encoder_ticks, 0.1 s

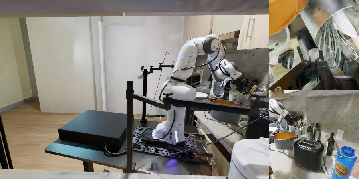R joints 40 15 0 -112 -55 148 118, 577 423 384, 64 0 -77, 44 81 38, 29. Camera -57 -921 687, -23 94 -23, 97 24 0
2505,2221,2052,772,1419,3735,3389,29

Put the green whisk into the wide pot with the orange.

2482,2115,2060,736,1519,3705,3256,0
